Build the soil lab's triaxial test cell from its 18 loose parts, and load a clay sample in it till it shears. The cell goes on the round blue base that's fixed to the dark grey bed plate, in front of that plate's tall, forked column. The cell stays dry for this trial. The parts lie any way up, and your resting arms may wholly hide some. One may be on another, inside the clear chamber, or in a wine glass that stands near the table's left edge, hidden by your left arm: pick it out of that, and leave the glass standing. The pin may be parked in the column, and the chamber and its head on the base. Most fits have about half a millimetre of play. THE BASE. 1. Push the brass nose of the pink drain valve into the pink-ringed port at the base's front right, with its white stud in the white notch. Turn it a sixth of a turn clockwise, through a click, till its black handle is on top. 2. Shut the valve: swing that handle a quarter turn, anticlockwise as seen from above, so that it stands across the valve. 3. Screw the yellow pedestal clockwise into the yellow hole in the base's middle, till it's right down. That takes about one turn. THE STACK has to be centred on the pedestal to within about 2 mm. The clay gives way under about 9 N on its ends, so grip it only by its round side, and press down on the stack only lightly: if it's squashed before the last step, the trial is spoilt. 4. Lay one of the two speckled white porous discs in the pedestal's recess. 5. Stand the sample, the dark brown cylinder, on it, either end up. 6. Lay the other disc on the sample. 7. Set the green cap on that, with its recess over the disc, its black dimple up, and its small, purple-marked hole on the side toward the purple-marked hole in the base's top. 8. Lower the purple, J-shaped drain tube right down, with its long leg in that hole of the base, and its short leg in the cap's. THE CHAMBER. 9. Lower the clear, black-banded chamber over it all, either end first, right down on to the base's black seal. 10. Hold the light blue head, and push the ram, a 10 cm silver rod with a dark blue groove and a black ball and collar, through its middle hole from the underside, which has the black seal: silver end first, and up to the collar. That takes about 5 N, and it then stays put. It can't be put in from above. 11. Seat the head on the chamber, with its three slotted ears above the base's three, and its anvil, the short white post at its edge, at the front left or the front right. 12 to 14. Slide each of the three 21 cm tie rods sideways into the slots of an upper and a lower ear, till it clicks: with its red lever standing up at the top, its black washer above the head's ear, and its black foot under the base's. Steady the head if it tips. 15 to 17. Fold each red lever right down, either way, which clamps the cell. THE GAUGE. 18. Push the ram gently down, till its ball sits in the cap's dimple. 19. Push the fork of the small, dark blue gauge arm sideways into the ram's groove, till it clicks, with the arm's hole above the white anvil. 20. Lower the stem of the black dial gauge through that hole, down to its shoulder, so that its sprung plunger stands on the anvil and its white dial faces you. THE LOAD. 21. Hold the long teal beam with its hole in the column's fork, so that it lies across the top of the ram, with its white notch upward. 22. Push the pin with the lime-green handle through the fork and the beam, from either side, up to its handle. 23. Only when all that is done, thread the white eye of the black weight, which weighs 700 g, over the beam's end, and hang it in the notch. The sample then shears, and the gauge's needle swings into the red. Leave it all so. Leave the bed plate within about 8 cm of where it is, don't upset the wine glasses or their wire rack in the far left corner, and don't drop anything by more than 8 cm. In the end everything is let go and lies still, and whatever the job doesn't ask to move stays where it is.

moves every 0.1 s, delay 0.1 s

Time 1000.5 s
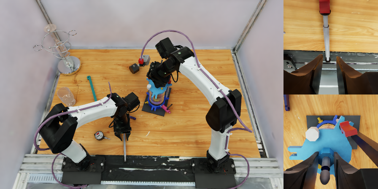C559 R515694378450585516531500595026 L476729323504599487600497508020

R500505500 L494504495497500504500
R500505500 L494504495497500504500
R500505500 L494503495497500504500
R500505500 L496502496498500503500
R500505500 L496501497
